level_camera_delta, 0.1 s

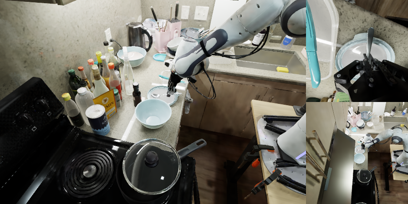R 92 663 762, -24 97 -2, 5 -1 -100, 10. Camera 686, 0 69 72, 100 0 0

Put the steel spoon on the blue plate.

R497501499501500502490
